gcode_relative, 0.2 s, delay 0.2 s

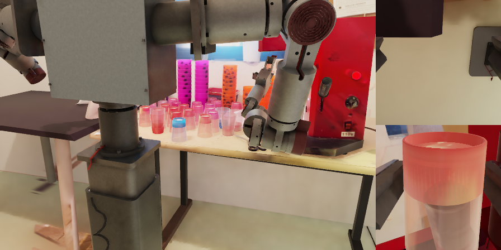R 624 -336 324, 93 -14 35, -36 -8 93, 60. L 308 471 184, -3 1 -100, 0 -100 -1, 82. Camera -682 -428 456, 89 33 -30, 34 -94 -1

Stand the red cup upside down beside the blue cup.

T1 G91 G1 X-0.8 Y8.5 Z0.1 A0.0 B0.0 C0.0 S53.7
